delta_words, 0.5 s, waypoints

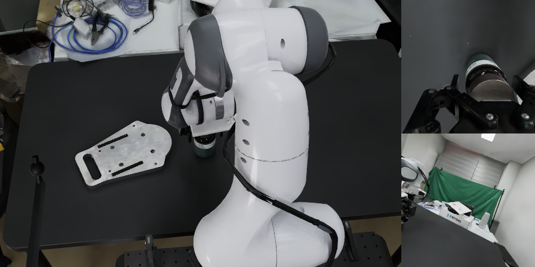R 14 1106 814, -1 100 0, -97 -1 -24, 88. Camera 1179, 0 80 60, 100 0 0

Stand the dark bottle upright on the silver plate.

R left 1 down 2 away 2 tipaway 0 close 1
